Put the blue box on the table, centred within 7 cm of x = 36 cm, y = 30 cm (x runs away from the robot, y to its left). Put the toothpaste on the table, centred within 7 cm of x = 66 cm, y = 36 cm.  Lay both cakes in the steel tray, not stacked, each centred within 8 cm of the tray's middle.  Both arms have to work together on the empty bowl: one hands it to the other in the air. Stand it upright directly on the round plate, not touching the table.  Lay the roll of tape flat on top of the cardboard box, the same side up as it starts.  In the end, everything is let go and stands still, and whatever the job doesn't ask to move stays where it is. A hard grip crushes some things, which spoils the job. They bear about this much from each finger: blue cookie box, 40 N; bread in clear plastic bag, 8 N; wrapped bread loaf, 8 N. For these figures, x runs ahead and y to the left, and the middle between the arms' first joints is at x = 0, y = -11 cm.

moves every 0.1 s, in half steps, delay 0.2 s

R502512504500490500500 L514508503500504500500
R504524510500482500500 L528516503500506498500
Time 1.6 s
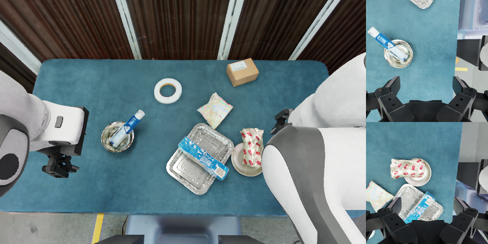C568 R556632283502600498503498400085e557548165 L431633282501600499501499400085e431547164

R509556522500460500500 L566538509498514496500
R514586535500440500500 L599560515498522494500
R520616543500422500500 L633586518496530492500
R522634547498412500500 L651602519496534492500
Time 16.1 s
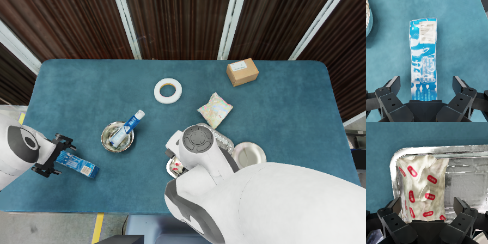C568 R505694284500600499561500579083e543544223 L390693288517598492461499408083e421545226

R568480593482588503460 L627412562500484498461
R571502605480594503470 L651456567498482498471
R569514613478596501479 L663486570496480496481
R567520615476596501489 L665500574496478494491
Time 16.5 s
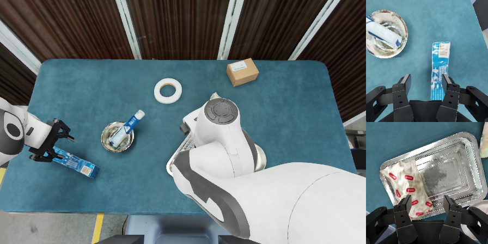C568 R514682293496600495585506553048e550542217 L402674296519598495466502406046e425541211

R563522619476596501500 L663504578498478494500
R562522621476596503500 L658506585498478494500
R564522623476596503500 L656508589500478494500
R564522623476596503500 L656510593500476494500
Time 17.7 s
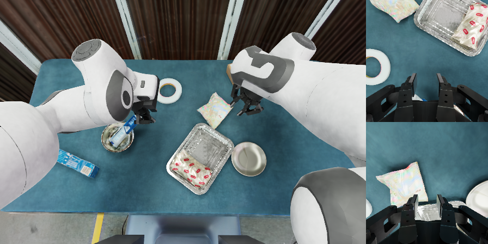C568 R547683338471595490557509418032e552554247 L474668324527596499494501400032e438545227

R525560557484558501500 L662560598500472490500
R510550539488536499500 L626604582500472490500
R503536526492520500500 L595638568498472490500
R501524522494510498500 L556638551498478492500
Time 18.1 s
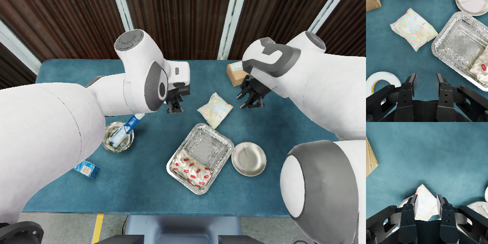C568 R553688346466594495523503403032e553560254 L496670335530595502504501400032e444550237

R501514520496504498500 L530622539500482494500
R501512518 L519578531502486494500
R501514514 L515542527502490496500
R502514510 L515516525504494496500
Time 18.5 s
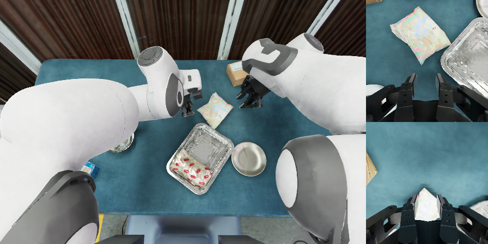C568 R553690348465594495517501402032e553562257 L504688339532595503513499401032e450559249

R502512506 L515506523504496496500
R502508504 L513506521504496496500
L511510517502496496500
L509512512
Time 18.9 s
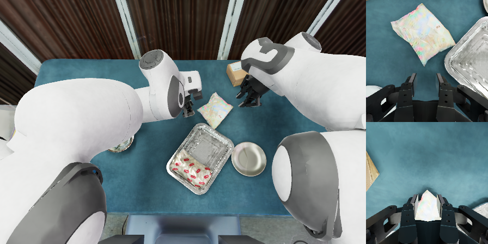C568 R553692349466594494517500401032e553564258 L504690340532595504515499401032e450561251

R500496496 L508512508
R498496496 L504510506
R498496496 L502504504
R498496496
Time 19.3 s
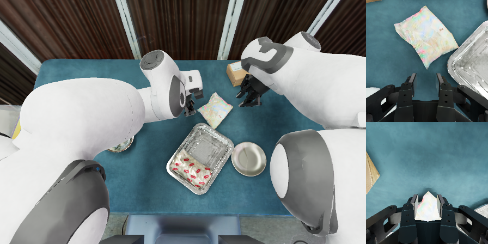C568 R553692350466594494517499401032e553565259 L505691342533594505517500401032e451562252

R500496494 L498496500
R500496494 L498496500
R502496494 L498496498
R500496494 L498498496
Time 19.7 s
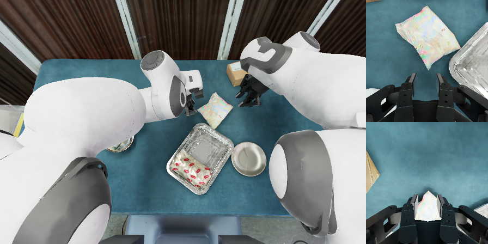C568 R553692350466594494517499401032e552565259 L506692343534594506517500402032e451563253

R500496494 L500498496
R500496494 L498498496
R500498494 L498498496
R500498494 L498498496
R500500494 L498498496
L498498496
L498498496
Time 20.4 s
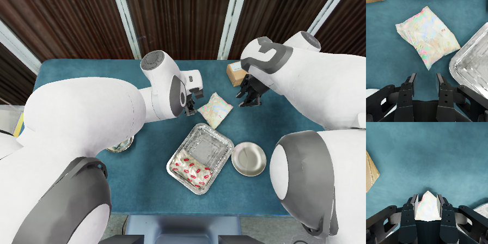C568 R553692350466594494517499401032e552564259 L506692343534594506517500401032e451563253

L498498496
L498498496
L498498496
R496518506502498500500 L508514496500496500500
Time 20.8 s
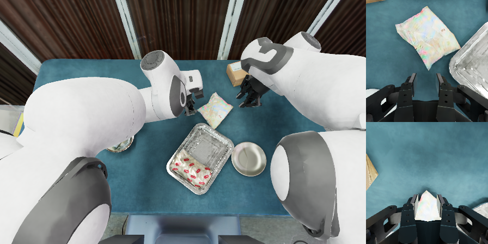C568 R553692349466594493517499401032e552564258 L506692343534594506517500401032e451563253

R491536512502494500500 L516528497500494500500
R485558511502494500500 L526552499500494500500
R481578511502494500500 L532572505502494502500
R483578511504494498500 L530576505502494502500
R488568509506496500500 L526568505502494502500
R493552514506496500500 L524550511
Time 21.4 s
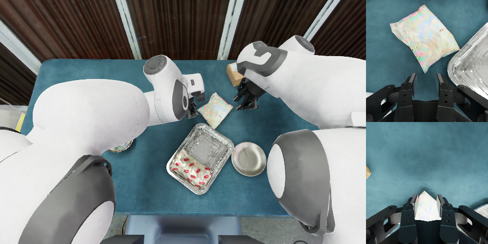C568 R551697348466594491519497402032e552566260 L508696341534594505517499402032e452565254

R495536516508498502500 L519534517
R499526518508498502500 L517520521
R501520520508498502500 L515514521
R501520520508498502500 L513512519
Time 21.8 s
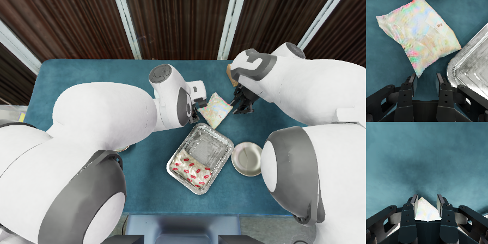C568 R549702346468594490520496402032e551568262 L509702339533594505518499402032e454568257

R501520520508498502500 L513512517
R501520520508498502500 L511514515
R499520516506500502500 L510512510
R499516512 L506508506
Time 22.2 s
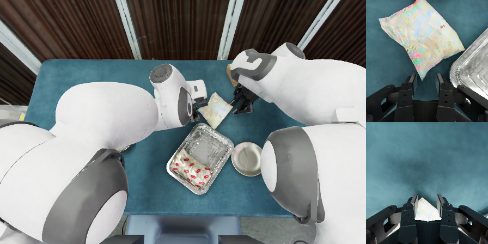C568 R549703347468594491520497402032e551568262 L510703341533594506518500402032e454569258

R500512510
R500504508 L496498502
R500496508 L494496500
R500490506 L494496500
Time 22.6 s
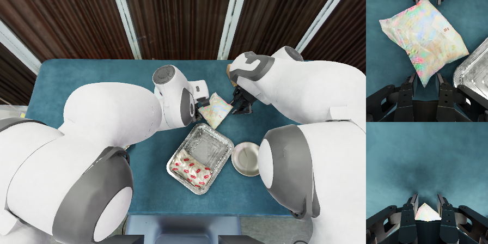C568 R549706348467594492520499402032e551570264 L512705342533594507520500402032e455571259

R500492502 L496496498
R500494498 L498496496
R498496494 L498496496
R498498494 L498496496
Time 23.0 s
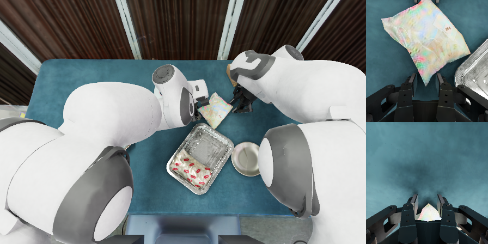C568 R549705350467594494520500402032e551570264 L511705342533594507520500402032e455571259

R498498494 L498496496
R498498494 L498496496
R498498494 L498496496
R498498494 L498496496
R498498494 L496496496
R500496496 L496498496
R500496496 L496500494
R500496498 L498500494
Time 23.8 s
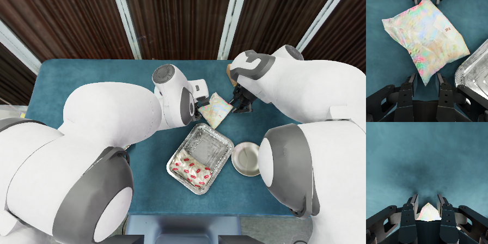C568 R549705349467594493520500402032e551570264 L511704343533594508520501402032e455571259

L498500494
L498500494
L498500496
hold
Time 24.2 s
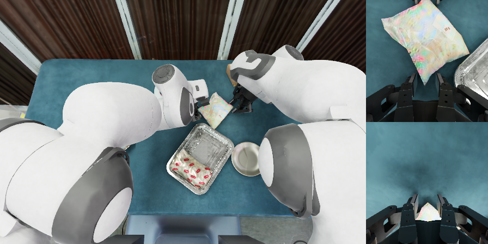C568 R549705349467594493520500402032e551570264 L511704342533594507520501402032e455571259

hold
hold
hold
hold
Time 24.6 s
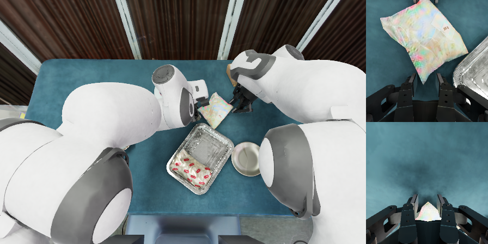C568 R549705349466594493520500402032e551570264 L511704342533594507520500402032e455570258

R502502496
R502502496
R496502496 L504500502
R488500495 L512500505
R478500495 L520500505
R472500495 L528500507
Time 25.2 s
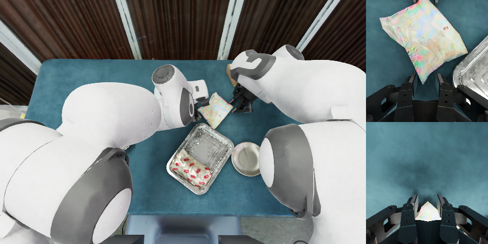C568 R549705349466594493520500402032e551570264 L511704342533594507520500402032e455570258

R468500495 L530500509
R470500495 L529500513
R474500495 L525500517
R478500495 L523500517
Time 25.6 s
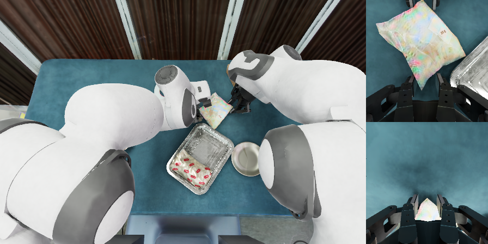C568 R547705348466594492520499402032e551570264 L513704341532594507520500402032e456570258

R480502497 L521502517
R482502497 L521502517
R482502497 L521502517
R482502499 L521502517
R482490497 L519492517
R484480497 L517482515
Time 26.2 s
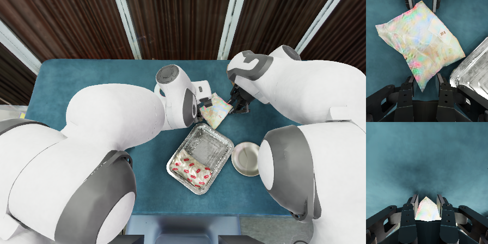C568 R546705348466594492520499402032e551570263 L513704341532594506520500402032e457570258

R486468495 L515470513
R488458493 L514458511
R490448490 L512442509
R491438488 L512432505
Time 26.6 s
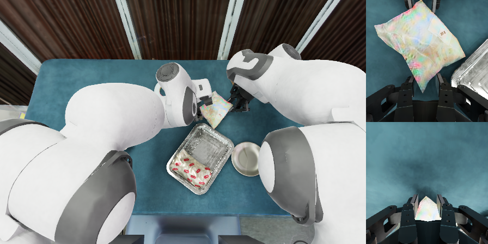C568 R546702349466594494519501402032e550568262 L513702342532594506520500402032e456570257

R491442484 L510434502
R491448482494496502500 L508440500
R491466480494496502500 L506460496
R491484480494496502500 L504476494
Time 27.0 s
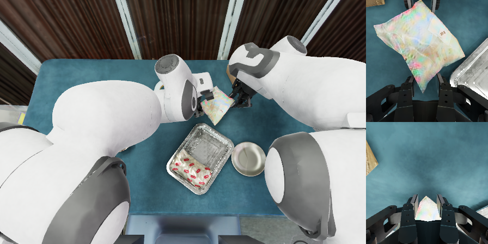C568 R546694351467594496518502402032e551565259 L514694343533594506519500402032e456567255

R491496478492496500500 L502490494
R491502480492496500500 L502496494
R491504482492496500500 L502496496
R491502484494494500500 L502494498
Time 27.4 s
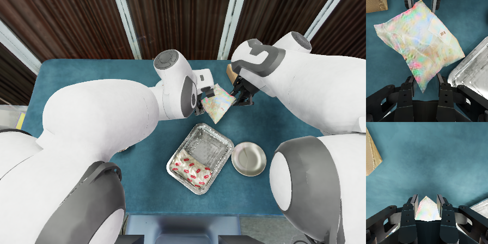C568 R546691350466594496518503402032e551563257 L514691343533594506519500402032e455565253

R491502484494494500500 L502494498
R493500484494494500500 L502494498
R493500484494496500500 L504494498
R493500486494496500500 L504494498
R493500486494496500500 L504494498
R493500486494496500500 L504492498
R487500471494494500500 L501492484
R484498457494494500500 L495490470
R477496433494492500500 L489488443502496498500
R474492415496490500500 L484484423502494498500
R470488403498490500500 L482482407504492496500
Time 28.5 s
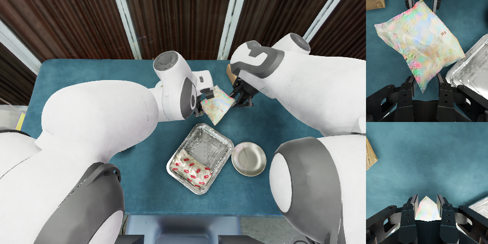C568 R545691348466594495518501402032e551562256 L513692341532595505519499402032e455564252

R471486397500488500500 L481480399506490496500
R474486415502488500500 L484480415506490496500
R474486413502488500500 L480480413506492496500
R472486413502488500500 L478478413506492496500
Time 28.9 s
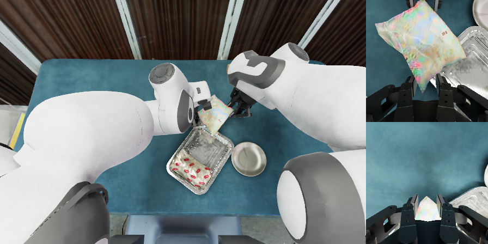C568 R542691336466594492520499402032e551557250 L510691329531595505521498402032e453558246

R475488427502488500500 L479482427506494496500
R476492421504486500500 L476486421508494496500
R474496421504486500500 L474488421508494496500
R479498433504488500500 L477490435508496496500
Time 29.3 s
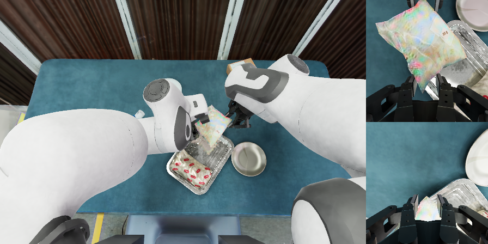C568 R540689325466594491522498402032e551552243 L508690317531595505525497403032e451553239

R481512441504490500500 L479504443508498498500
R484522453504490500500 L480512457510498498500
R487522467504492500500 L483514471510498498500
R489530479504492500500 L485520483508500498500
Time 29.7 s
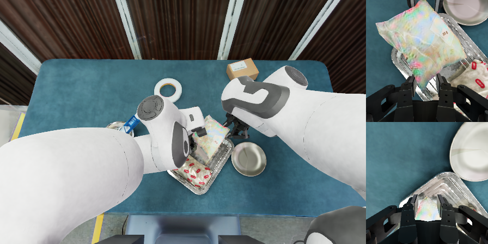C568 R537690316467594490525498403032e551549238 L506690307532595506528496404032e450550235

R490532490504494502500 L486524493508500498500
R490532498504494502500 L488526501508500498500
R492534502504496502500 L490528504508500500500
R494534504 L492530506506500500500
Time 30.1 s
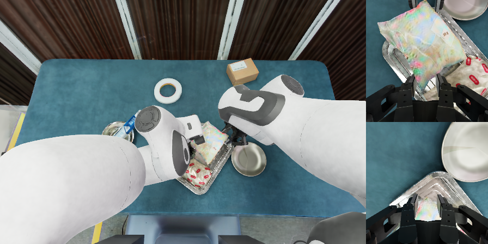C568 R536693311468594489526498404032e551549237 L504693303533594507528497404032e450550234

R494534508 L494530508506500500500
R496534510 L494528510506500500500
R495534512504496502500 L495528512506500500500
R497530514504496502500 L497526512506502500500
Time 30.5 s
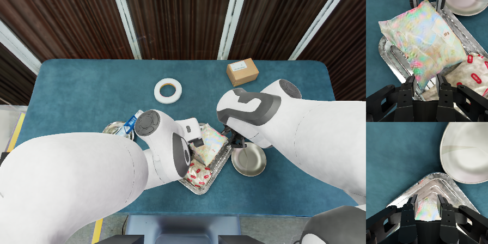C568 R536696310468594489526498404032e550550239 L504696302532594507528497404032e450551236

R497526514504496502500 L499520514506502498500
R499520516 L499514514506500498500
R497516516 L499512514506500498500
R497514516 L499510514506500498500
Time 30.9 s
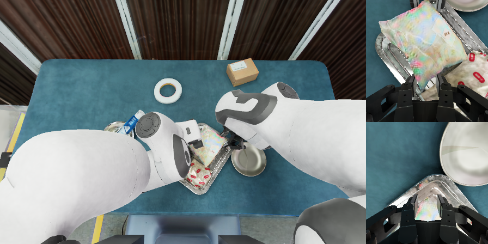C568 R536698309468594489526498404032e550550240 L503698301532594507528498404032e450552238

R497514516 L499508514506500498500
R495514516 L499508512
R495512514 L500506510
R497510512 L502504506
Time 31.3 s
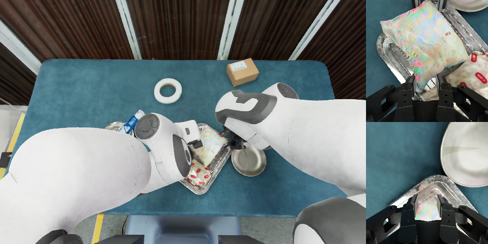C568 R536699310467594490527499404032e550551241 L503699302533594509529499404032e450553240

R498506510 L502500504
R500504506
L504496498
L502494498
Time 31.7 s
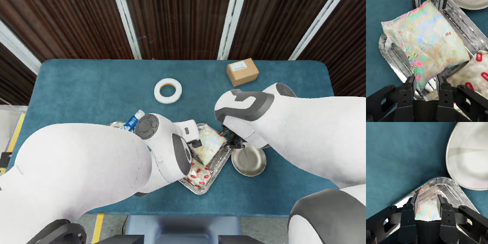C568 R535700311467594490528500404032e549552243 L503700303533594510529500404032e450554241

R500496500 L502496496
R498496500 L500496496
R498496498 L500496496
R498496498 L500496496
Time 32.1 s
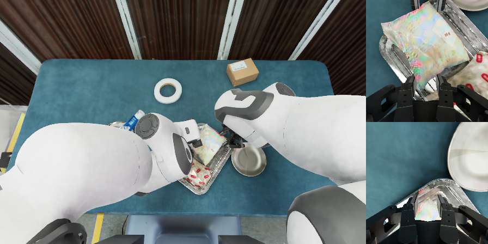C568 R536701312467594490528500404032e549552243 L503700304533594510528500404032e450554241

R498496498 L498496496
R498496498 L498496496
R498496498 L498496496
R498496498 L498496496
R498496498 L498496496
R498496498 L498498496
R498496498 L498498496
R498496498 L498498496
R500496498 L500500496
R500498496 L500500496
R500498496 L500502496
R500498496 L500502496
R500498496 L500502496
R500498496
R500498496
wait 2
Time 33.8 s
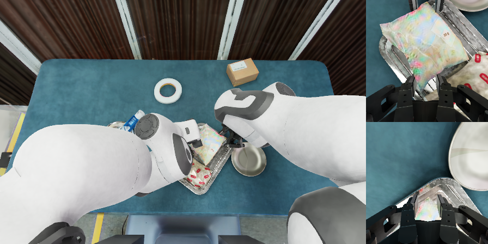C568 R535700312467594491528500404032e549552243 L504699303533594510528500404032e450553241

hold
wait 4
R506500500500500498514 L494498500500500502514
R512498503500500498514 L490494500500500502514
R518498505500500498510 L484492497500500500510
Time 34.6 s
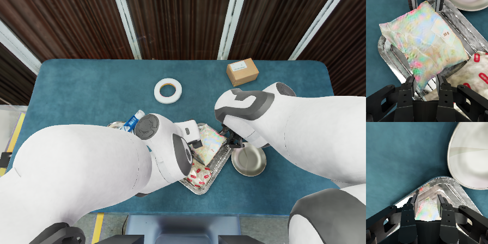C568 R535700311467594491528500404034e549552243 L503700303533594509528500404034e450553241

R524498509 L480492495
R530498509 L474492493
R534498512 L468494493
R547490516 L464476490
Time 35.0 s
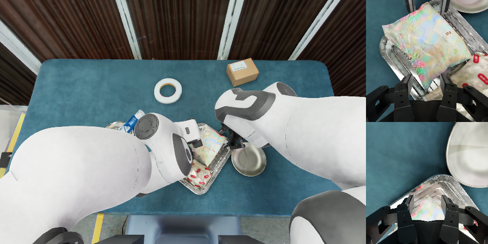C568 R535699311466593490528500404046e550551242 L503698303533594510528500404046e450553239

R559480519 L462458490
R557448525 L452420492
R551418528 L440388493
R503418556504496490522 L404382502502494502524
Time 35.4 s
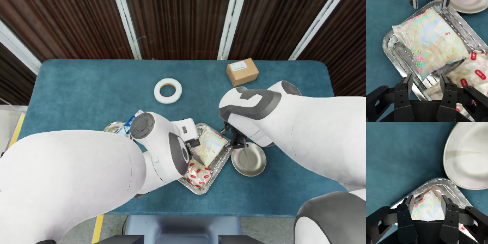C568 R538698311466593490527499404046e551551241 L501695303534594510529499404046e448550235

R458430580507496484522 L371388508502486502524
R415466600509494478519 L339420515502480500521
R387500609507492474510 L321450518502478500512
R376526616507492472500 L315472523502478500500
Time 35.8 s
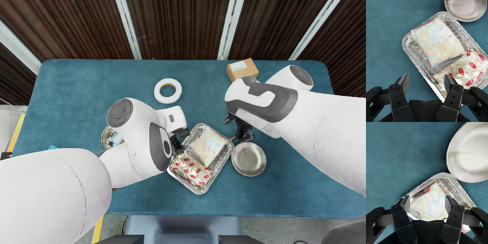C568 R537686317468594491528500404063e552548235 L492678306536593512533500406063e442544221

R380544627509492470500 L319484526502480500500
R388554635511494470500 L322488530502480498500
R389556643513494471500 L326490532502480498500
R389556647513496473500 L336508530504480498500
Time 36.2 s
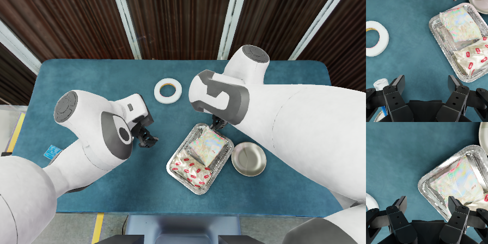C568 R517683327478597491532498405068e544551240 L466671312536592519547500412070e436541213

R385554649513494473500 L348528531504478496500
R393550639511494474500 L393548523502482496500
R404548630509494474500 L433566519502488498500
R431544609509496478500 L465560514
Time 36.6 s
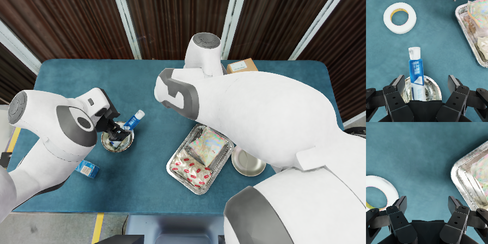C568 R498686342489599495534499406068e534560249 L443670316535590526559500419070e432541213

R456540592507496482500 L479548513
R483534569507498486500 L481534515
R501528554507498488500 L483522515502502506500
R510524543506498490500 L483518513502502506500
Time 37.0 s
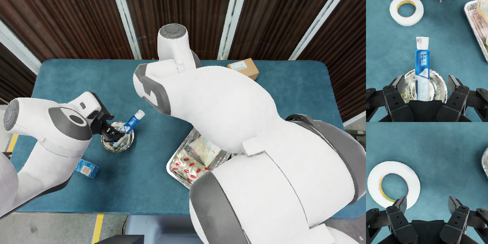C568 R485689352496600496536498407068e526570256 L439676316536589527563498422070e432542218

R512520535504498490500 L483518511502502506500
R511520531504498492500 L484518507
R511520529504498492500 L488516505
R507520524504498494500 L492510502
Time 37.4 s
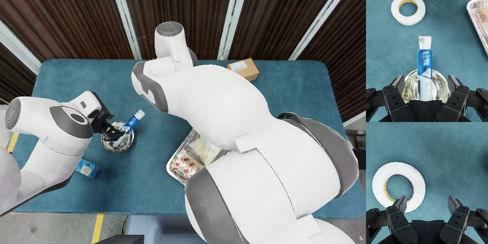C568 R485690355497600497536498407068e524573258 L438677318535590527562499422070e432542219

R503516516 L496502502
R500510510
R498502506 L500494500
R500496502 L502496498
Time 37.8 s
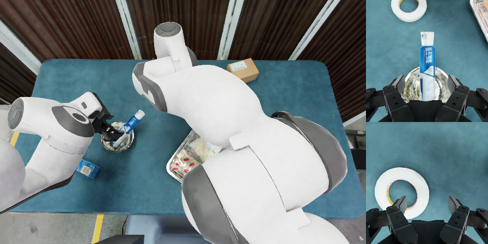C568 R486693358500600498537498407068e523575259 L437679318534590527562500422070e431543222

R500494500 L502496496
R502496498 L502496496
R502496496 L500496496
R502496496 L500496496
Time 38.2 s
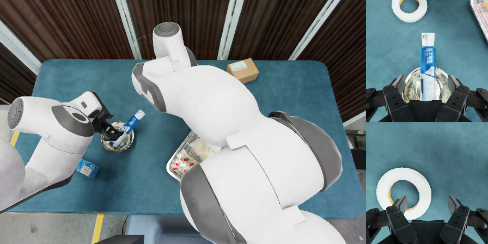C568 R485693359501600499537499407068e523576260 L437679319534590527562500422070e431543222

R502498496 L500496496
R502498496 L500496496
R502498496 L502496496
R502498496 L502498496
R502498496 L502498496
R502498496 L502500494
R502498496 L502500494
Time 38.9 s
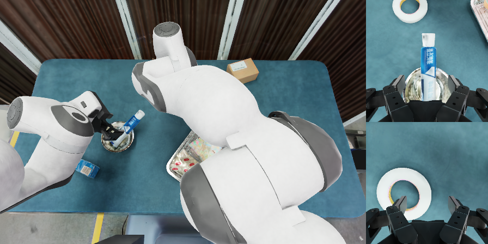C568 R485693359501600499537499407068e523576259 L436678319534590527562500422070e431543221

R502498496 L502502494
L502500496
hold
hold
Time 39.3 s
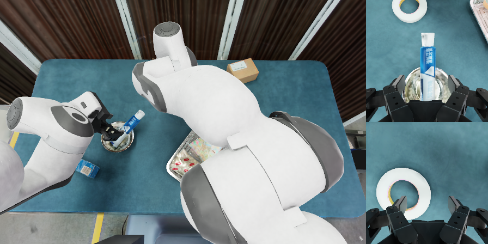C568 R486692358501600499537499407068e523576259 L437678318534590527562500422070e431543221

hold
hold
hold
R488522507 L515508513498500502500
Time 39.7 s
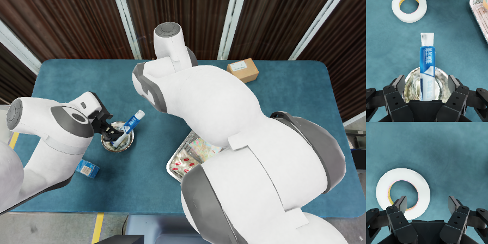C568 R486692358500600499537499407068e523576259 L437678318534590527562500421070e432543221

R477544513 L529514523496500504500
R475566515 L539542532496498504500
R477586517 L538572542496498506500
R481584521 L528582543498498506500
R485576523 L520584541
R487552523 L512574539
